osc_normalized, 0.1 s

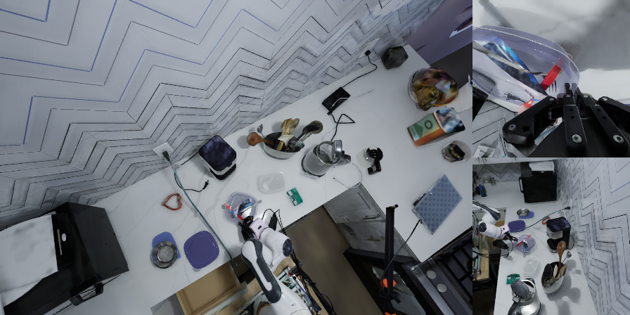R 441 -157 60, 56 25 -79, -67 70 -25, 6. Camera 426 -112 1348, 24 -18 -95, -60 -80 0

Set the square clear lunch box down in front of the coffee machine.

[0.001, -0.001, -0.006, 0.000, 0.000, 0.000, 0.99]
